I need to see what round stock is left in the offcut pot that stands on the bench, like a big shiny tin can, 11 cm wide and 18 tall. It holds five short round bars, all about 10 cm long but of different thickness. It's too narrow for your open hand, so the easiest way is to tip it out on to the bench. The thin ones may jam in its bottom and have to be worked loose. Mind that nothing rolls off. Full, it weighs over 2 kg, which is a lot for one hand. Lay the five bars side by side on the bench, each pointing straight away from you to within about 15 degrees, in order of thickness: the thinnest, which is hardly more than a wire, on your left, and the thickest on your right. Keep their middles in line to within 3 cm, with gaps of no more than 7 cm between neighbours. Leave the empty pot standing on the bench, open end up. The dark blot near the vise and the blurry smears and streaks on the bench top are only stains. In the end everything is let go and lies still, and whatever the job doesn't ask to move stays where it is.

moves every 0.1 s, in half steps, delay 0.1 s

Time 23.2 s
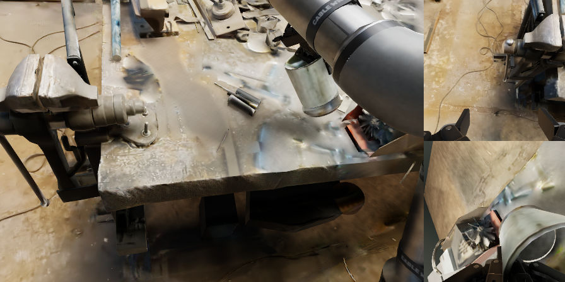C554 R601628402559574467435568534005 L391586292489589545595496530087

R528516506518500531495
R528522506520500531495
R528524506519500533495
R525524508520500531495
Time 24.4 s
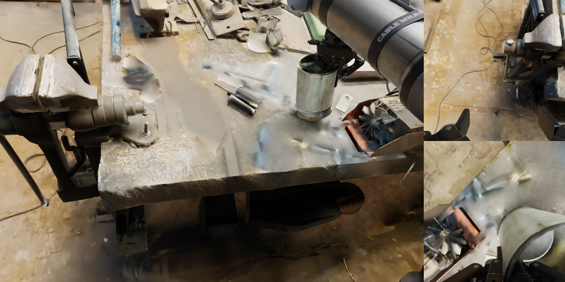C554 R609638402527595484416531545005 L391586292489589545595496530087

R507516503515498523495
R507516503515498521495
R506512502514500518495
R505512504511500515495
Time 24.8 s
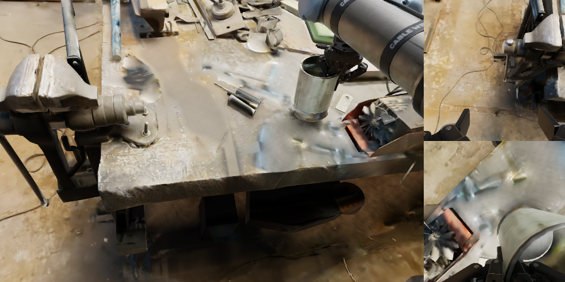C554 R610641402518598489413521546005 L391586292489589545595496530087

R503510503510500513495
R503510503507500509495
R503508503508500507495
R502508505506500507495
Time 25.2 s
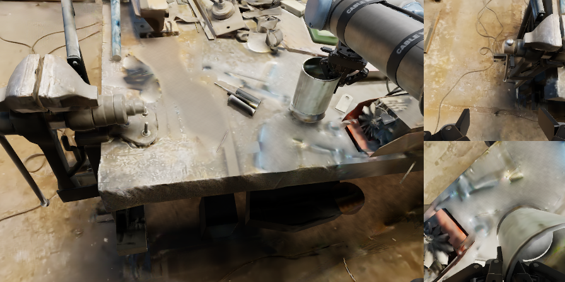C554 R611644402512599492412514546005 L391586292489589545595496530087

R502506505506500507495
R500504504507500505495
R500504504505500504495
R500502504
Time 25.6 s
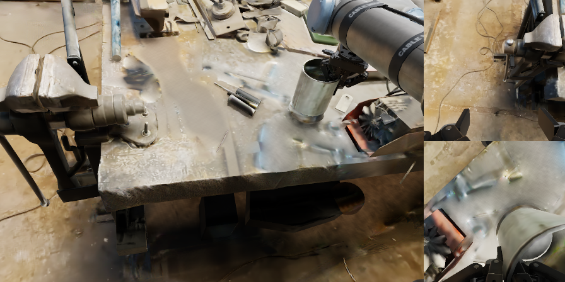C554 R611645402509599493412511547005 L391586292489589545595496530087

R500502504
R500500506
R500502506
R500502506
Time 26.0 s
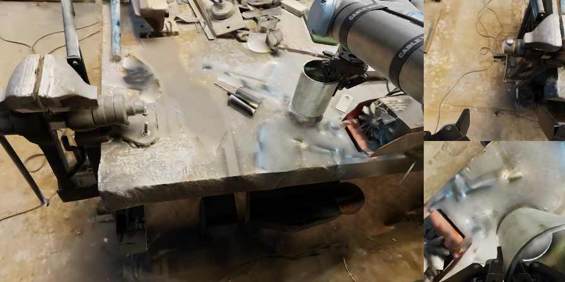C554 R611646402509599494412511547005 L391586292489589545595496530087

R500504506
R500504504
R500504504
R500504504
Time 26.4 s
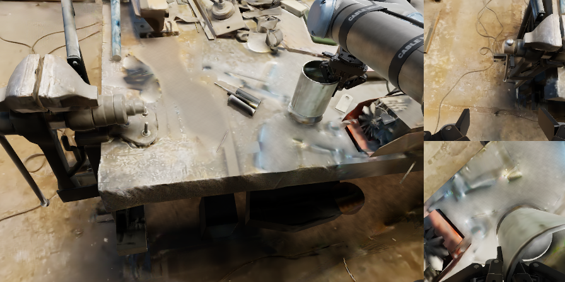C554 R611647402509599494412511547005 L391586292489589545595496530087

R500504506
R500502506
R500502506
R500502504
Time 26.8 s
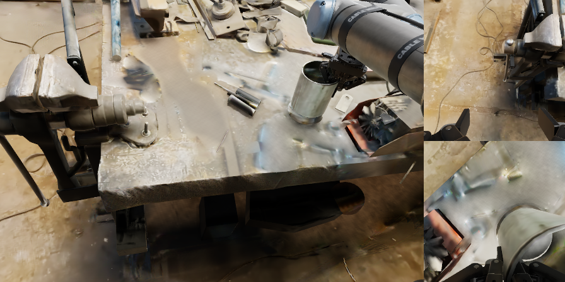C554 R611647402509599494412510547005 L391586292489589545595496530087

R499502504
hold
hold
hold
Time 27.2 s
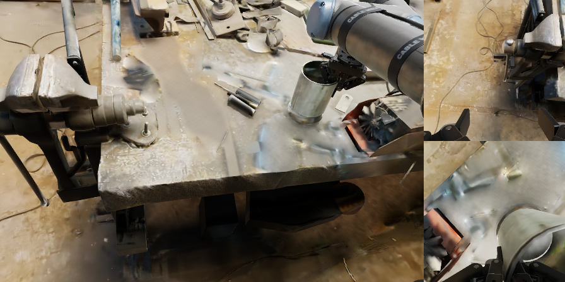C554 R611647402509599495412510547005 L391586292489589545595496530087

R499500502500500500521
R500500500500500500521
R500500500500500500521
R500500500500500500521
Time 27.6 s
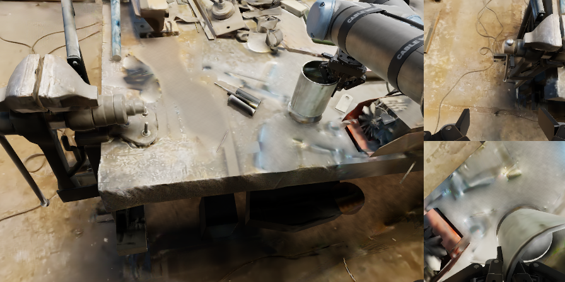C554 R611647402509600495412510547009 L391586292489589545595496530087

R500500500500500500513
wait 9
R497466501
R495434502
R492400505
